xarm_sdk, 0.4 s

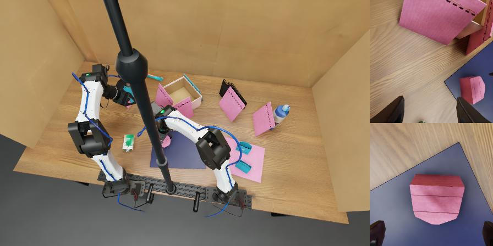R 265 93 106, 5 19 -98, 90 -44 -4, 92. L 389 251 219, 27 -50 -82, -52 -79 31, 47. Camera -126 -47 1003, 46 2 -89, 8 -100 1
right.set_servo_cartesian([264.6, 92.8, 106.3, -177.6, -11.2, 63.6])
right.set_gripper_position(811)
left.set_servo_cartesian([389.5, 251.1, 218.7, 159.1, -28.4, -23.2])
left.set_gripper_position(415)

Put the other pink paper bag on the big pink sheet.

right.set_servo_cartesian([271.0, 102.2, 96.4, -179.5, -12.2, 62.3])
right.set_gripper_position(819)
left.set_servo_cartesian([389.5, 251.2, 218.8, 159.0, -28.4, -23.1])
left.set_gripper_position(411)
